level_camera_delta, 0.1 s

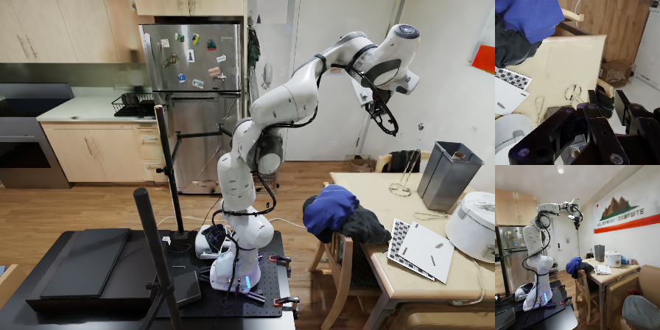R 480 345 904, 19 85 50, -8 -49 87, 26. Camera 1017, 0 54 84, 100 0 0

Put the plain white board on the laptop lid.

R571497411499526502501
